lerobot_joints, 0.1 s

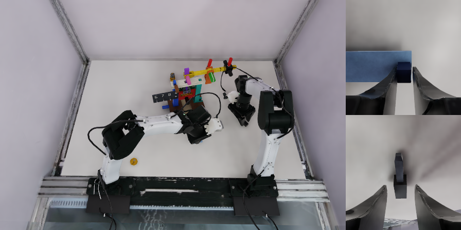R joints 3 120 81 -57 4 -32, 331 -316 20, -9 -7 -99, 58 -81 1, 38. L joints -58 113 76 -26 11 16, 214 -76 54, 9 -49 -87, -97 -22 2, 18. Camera -185 27 990, 49 1 -87, 1 -100 -1
{"right_j1.pos": 3.1, "right_j2.pos": 120.2, "right_j3.pos": 81.4, "right_j4.pos": -57.1, "right_j5.pos": 3.7, "right_j6.pos": -31.6, "right_grip.pos": 43, "left_j1.pos": -58.3, "left_j2.pos": 112.7, "left_j3.pos": 75.8, "left_j4.pos": -26.0, "left_j5.pos": 10.7, "left_j6.pos": 16.3, "left_grip.pos": 21}

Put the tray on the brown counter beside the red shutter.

{"right_j1.pos": 3.1, "right_j2.pos": 120.2, "right_j3.pos": 81.4, "right_j4.pos": -57.1, "right_j5.pos": 3.7, "right_j6.pos": -31.6, "right_grip.pos": 43, "left_j1.pos": -57.1, "left_j2.pos": 113.6, "left_j3.pos": 76.8, "left_j4.pos": -26.3, "left_j5.pos": 10.6, "left_j6.pos": 17.5, "left_grip.pos": 0}
